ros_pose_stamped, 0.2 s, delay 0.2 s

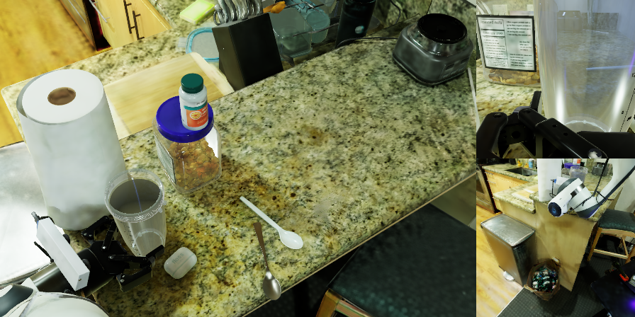R 637 131 45, 62 -78 -10, -78 -62 -1, 88. Camera 173 2 839, 62 -5 -78, -5 -100 2
pose: {position: {x: 0.6365, y: 0.1307, z: 0.0450}, orientation: {x: 0.668, y: -0.324, z: 0.604, w: 0.289}}
gripper: {position: 0.0882}

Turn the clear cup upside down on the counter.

pose: {position: {x: 0.6365, y: 0.1310, z: 0.0449}, orientation: {x: 0.668, y: -0.324, z: 0.604, w: 0.289}}
gripper: {position: 0.0448}
